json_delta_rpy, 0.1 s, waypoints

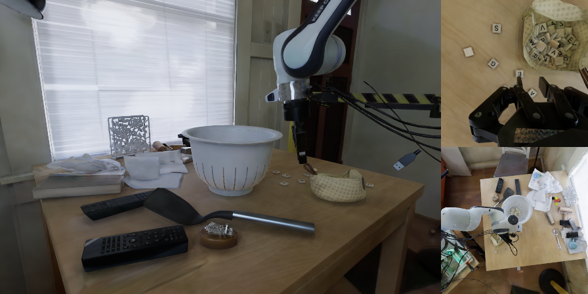R 456 -303 78, -18 1 -98, -7 100 2, 36. Camera 503 455 275, 24 -94 -23, -97 -25 1

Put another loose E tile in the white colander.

{"arm": {"position": {"x": 0.9, "y": -12.2, "z": -34.0}, "rotation": {"roll": -1.3, "pitch": 1.5, "yaw": -1.8}, "grip": 0.42}}
